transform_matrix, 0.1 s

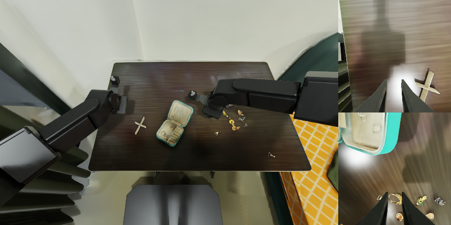R 533 -146 78, 8 4 -100, 91 -40 5, 20. L 558 230 88, 37 -3 -93, -8 -100 0, 21. Base. Camera 221 24 637, 50 0 -87, 0 -100 0
right matrix: 0.399 0.914 0.076 0.533 0.915 -0.403 0.038 -0.146 0.066 0.054 -0.996 0.078; gripper: 0.020
left matrix: 0.925 -0.079 0.371 0.558 -0.075 -0.997 -0.025 0.230 0.372 -0.005 -0.928 0.088; gripper: 0.021
base: 0.000 0.000 0.000

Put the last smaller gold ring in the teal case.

right matrix: 0.412 0.905 0.105 0.514 0.906 -0.419 0.060 -0.127 0.098 0.070 -0.993 0.082; gripper: 0.016
left matrix: 0.925 -0.079 0.371 0.558 -0.075 -0.997 -0.025 0.230 0.372 -0.004 -0.928 0.088; gripper: 0.022
